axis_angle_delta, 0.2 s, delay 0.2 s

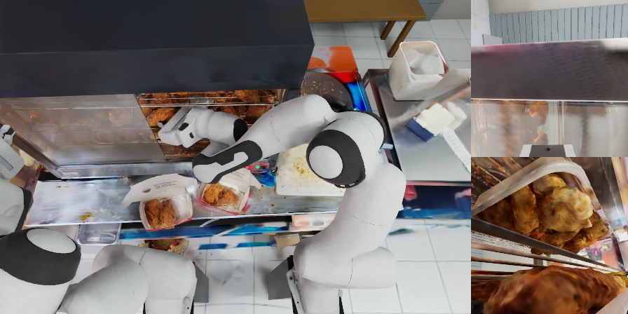R 481 221 335, 49 80 -35, -83 55 9, 78. L 380 658 419, 98 -17 -14, 14 -3 99, 0. Camera -82 33 1100, 46 -2 -89, -4 -100 1

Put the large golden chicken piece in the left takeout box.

right position: -0.2 0.3 -0.3; rotation: -0.11 0.96 0.25 0.8
